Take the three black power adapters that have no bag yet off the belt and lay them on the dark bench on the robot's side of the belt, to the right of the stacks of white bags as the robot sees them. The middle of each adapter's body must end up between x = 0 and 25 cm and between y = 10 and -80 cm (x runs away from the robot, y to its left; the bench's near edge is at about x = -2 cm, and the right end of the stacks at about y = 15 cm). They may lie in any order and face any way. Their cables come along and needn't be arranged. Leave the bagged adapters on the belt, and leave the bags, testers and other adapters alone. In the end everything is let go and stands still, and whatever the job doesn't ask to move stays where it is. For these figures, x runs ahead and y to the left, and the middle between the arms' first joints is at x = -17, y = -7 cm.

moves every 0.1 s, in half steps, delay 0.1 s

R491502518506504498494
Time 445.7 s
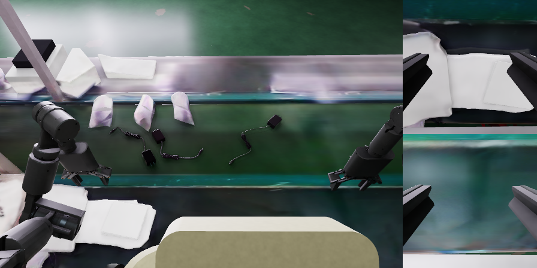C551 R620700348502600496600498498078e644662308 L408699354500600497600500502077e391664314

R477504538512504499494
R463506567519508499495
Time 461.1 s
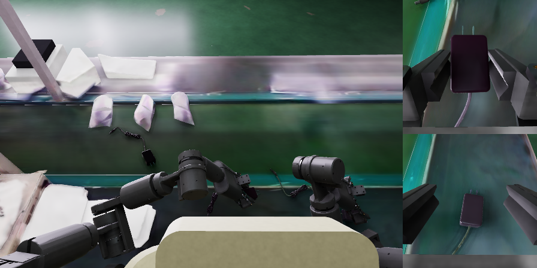C551 R628698333574567499498501400070e591683287 L541704344552584511520501402039e437665316

L525564476
L513554486e515536458
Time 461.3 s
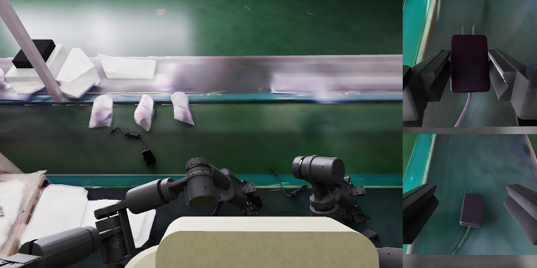C551 R628698333574567499498501400070e591683287 L545712341552585508516500401039e439667313

L505542494e516534460
L502530496
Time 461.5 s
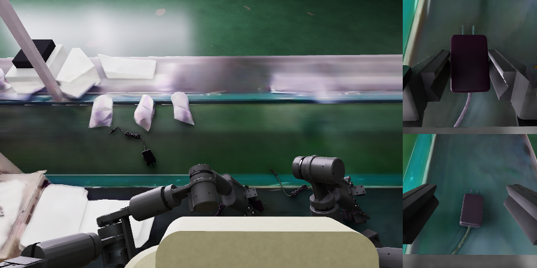C551 R628698333574567499498501400070e591683287 L546717339553585508515500401039e440671310

L502514499
hold
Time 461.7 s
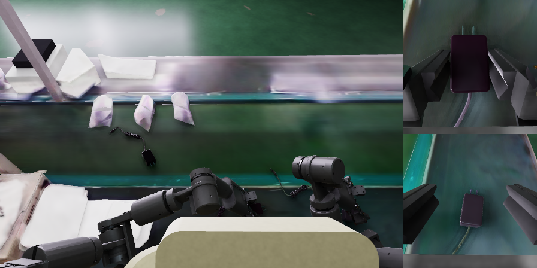C551 R628698333574567499498501400070e591683287 L546720339552585508516499401039e440672308

hold
hold
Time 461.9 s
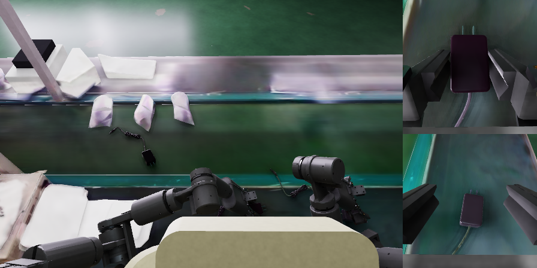C551 R628698333574567499498501400070e591683287 L546720339552585508516500401039e440672308

L500498500500500500534
L500496500500500500534
L500498500500500500531
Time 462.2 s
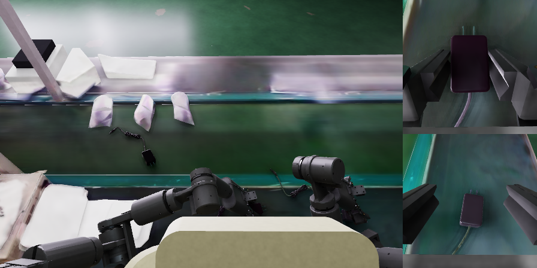C551 R628698333574567499498501400070e591683287 L546720339552585508516500401049e440672308

L500500500500500500514e506506491
Le506506491
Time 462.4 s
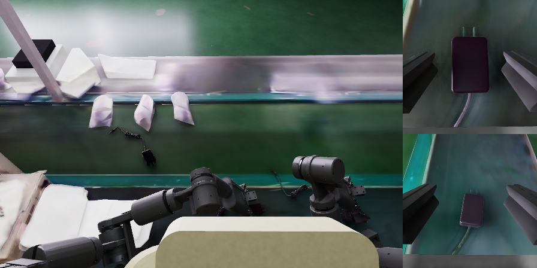C551 R628698333574567499498501400070e591683287 L546720339553585508515500401070e440672307

hold
hold
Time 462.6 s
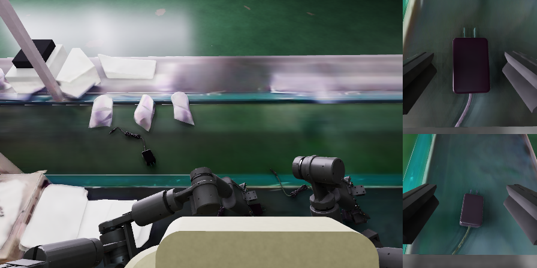C551 R628698333574567499498501400070e591683287 L546720339553585508515500401070e441673307

hold
L498478501
L500456500
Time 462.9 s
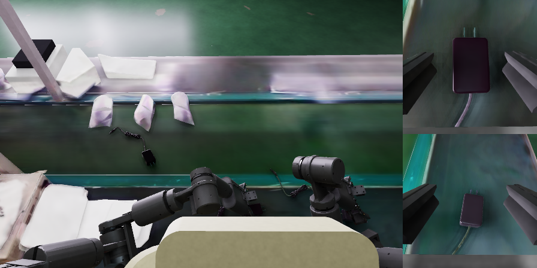C551 R628698333574567499498501400070e591683287 L546719339552585508515500401070e441672307

L482430513497482502500
L461412525491466504500
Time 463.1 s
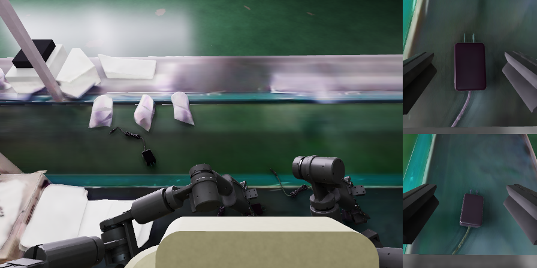C551 R628698333574567499498501400070e591683287 L545713339552585509518499402070e442671308

L428442543487454506500
L399476558486444507500
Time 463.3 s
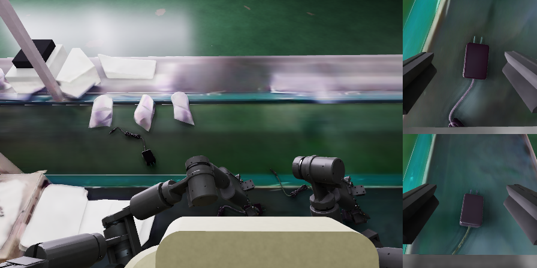C551 R628698333574567499498501400070e591683287 L540704343549586513533495406070e444669310

L388494563486442507500
L386502564484442509500e462494522
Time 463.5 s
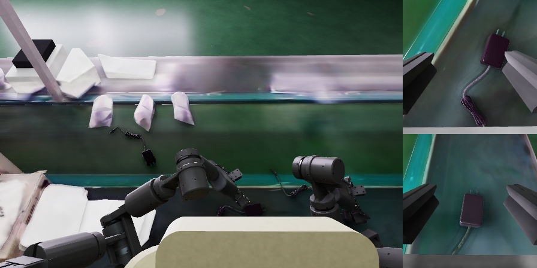C551 R628698333574567499498501400070e591683287 L529702349543588518553491416070e442669311

L388506563484440509500e457486530
L386504564487442509500
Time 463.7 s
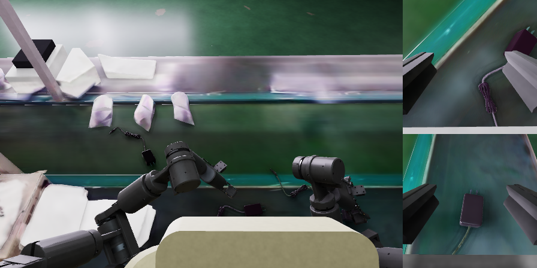C551 R628698333574567499498501400070e591683287 L517703356536591521572488432070e438668312

L385504563485442510500
L385502563484440509500
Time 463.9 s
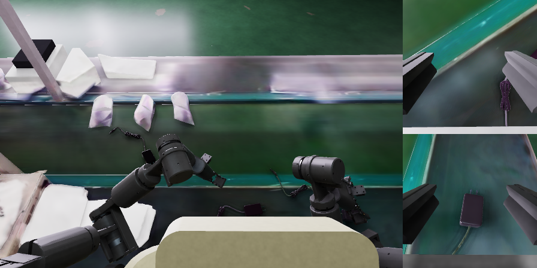C551 R628698333574567499498501400070e591683287 L505703363528593523586487450070e435667315

L388502563486442507500e459468536
L388504563484442509500e451460541
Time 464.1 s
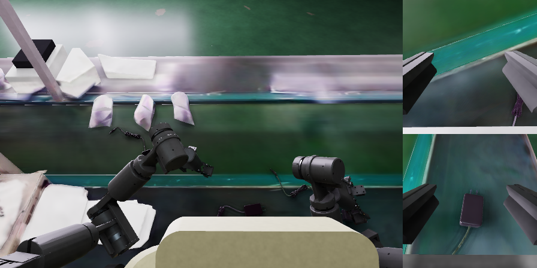C551 R628698333574567499498501400070e591683287 L492703369519595523595487472070e433665317

L384502564484442509500
L387502561486440507500
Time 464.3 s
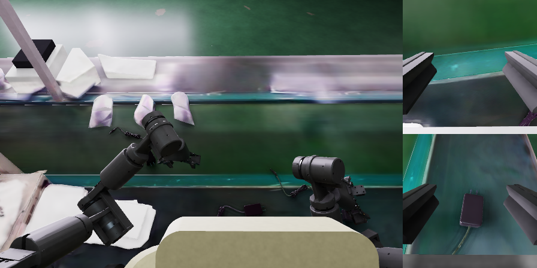C551 R628698333574567499498501400070e591683287 L480704377511597521599490495070e428661321

L390502559486442507500
L393500560484444509500e470438538
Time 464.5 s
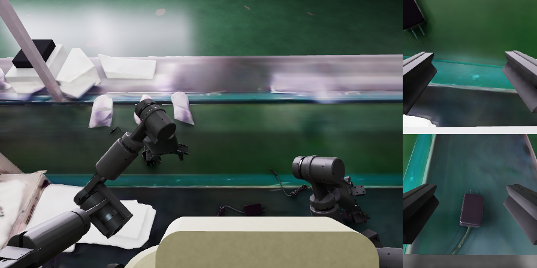C551 R628698333574567499498501400070e591683287 L468704383504599517598493518070e426656324

L409500551487452506500e469438536
L423498544491462504500
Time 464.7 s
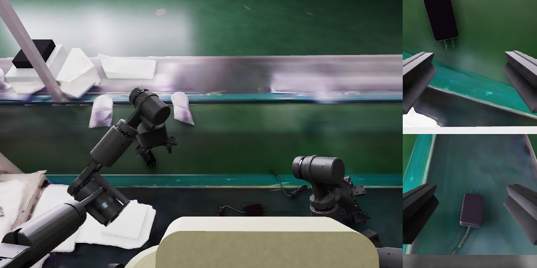C551 R628698333574567499498501400070e591683287 L457705389498599511592498538070e423650328

L447500529494480502500
L466500518
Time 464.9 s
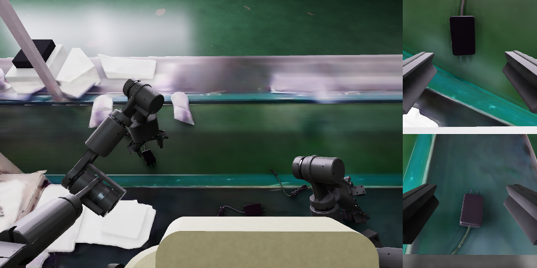C551 R628698333574567499498501400070e591683287 L449705393495600508587500549070e421645331

L484500509
L496502501
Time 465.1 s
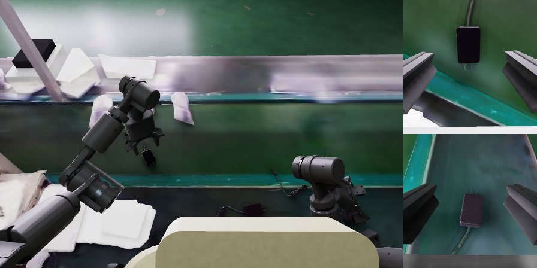C551 R628698333574567499498501400070e591683287 L447705395495600507586500550070e420644331

hold
hold
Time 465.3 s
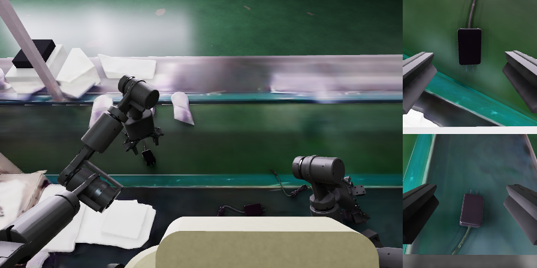C551 R628698333574567499498501400070e591683287 L446705395495600507586500551070e420644331

L498518501501500502500
L498536504504500502500
L498554504505498504500
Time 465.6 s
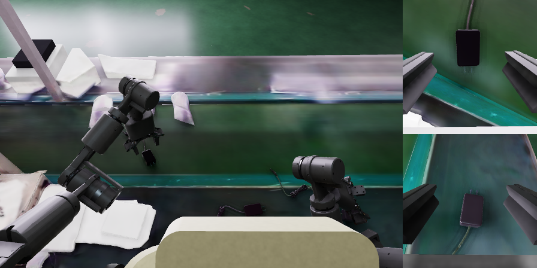C551 R628698333574567499498501400070e591683287 L446707396495600508586500550070e420645331

L495564503505498504500
L497556502
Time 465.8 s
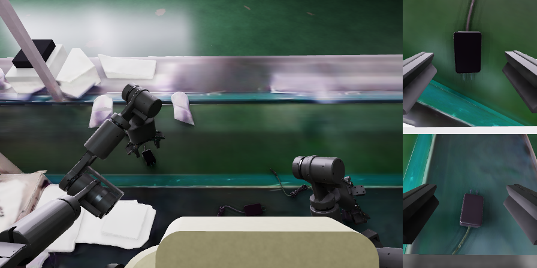C551 R628698333574567499498501400070e591683287 L446713396494599511586500551070e420649329

L497550502
L497534502e491500501
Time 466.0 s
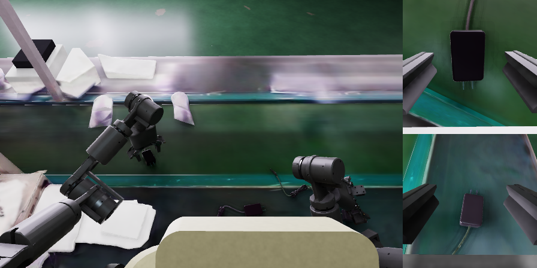C551 R628698333574567499498501400070e591683287 L446719397494599511586500551070e419651328

L498520501e491496504
L500512500498500501460
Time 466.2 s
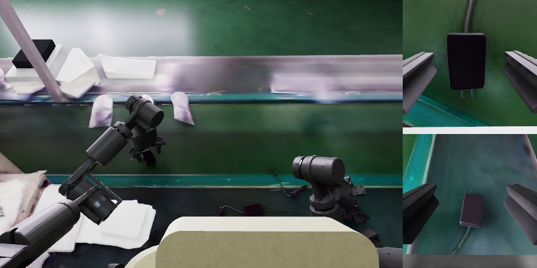C551 R628698333574567499498501400070e591683287 L446721397493599511586500551070e418651328

L502506499498500501460
L500502500500500500460
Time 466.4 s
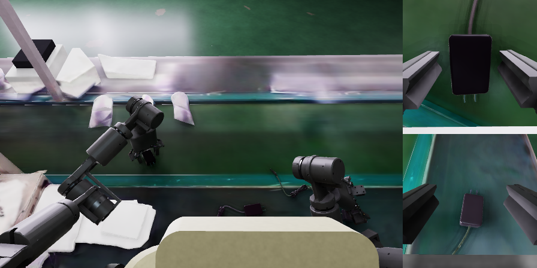C551 R628698333574567499498501400070e591683287 L444723397492599511586501552052e418651328

L500500500500500500460
L499502498500500500462
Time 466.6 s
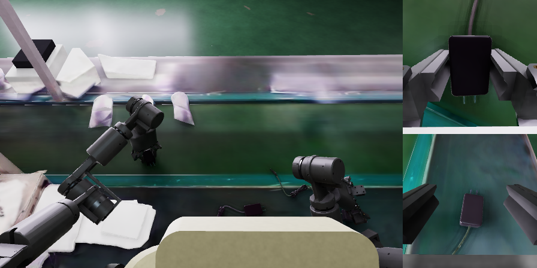C551 R628698333574567499498501400070e591683287 L444723397492599511586501552039e418651328

L501502497500500500462
L501482497500500500462
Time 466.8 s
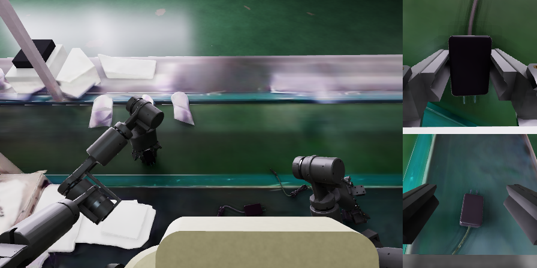C551 R628698333574567499498501400070e591683287 L445723397492599511586501551039e418651328

L502462496
L510442486
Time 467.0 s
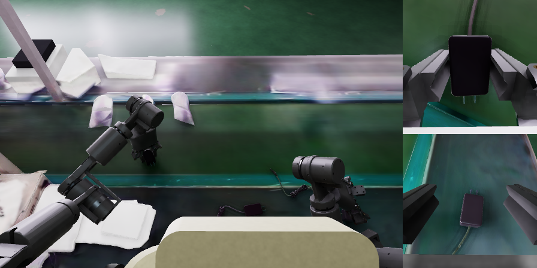C551 R628698333574567499498501400070e591683287 L445721397492599511586501551039e418651328

L516428474
L516446474
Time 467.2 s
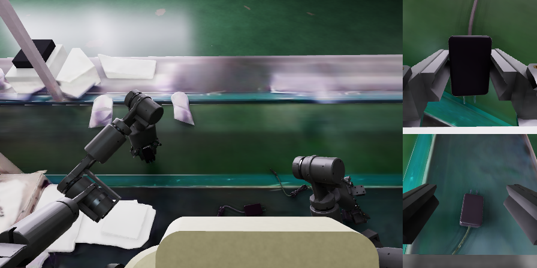C551 R628698333574567499498501400070e591683287 L446714395492599511586501552039e418649329

L516468477
L508486487
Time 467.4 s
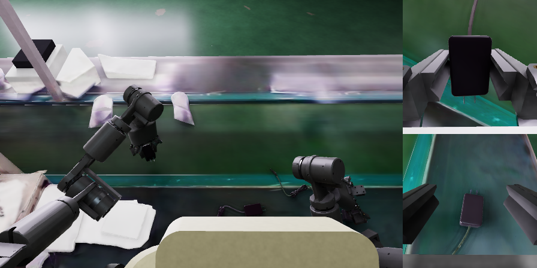C551 R628698333574567499498501400070e591683287 L448708393492599511586501552039e418649329

L502498496e492496503
Le492496503
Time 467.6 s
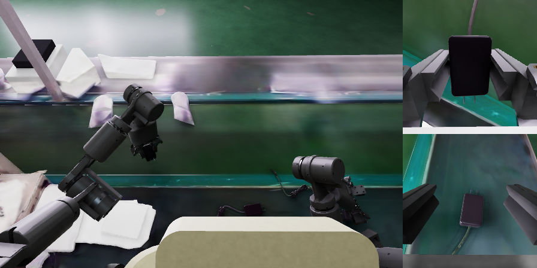C551 R628698333574567499498501400070e591683287 L449707391493599511586501551039e419649329

hold
hold
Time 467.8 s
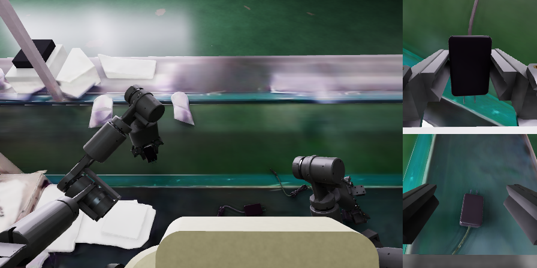C551 R628698333574567499498501400070e591683287 L449707391493599511586501551039e418649329

hold
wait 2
L512494482500496500490
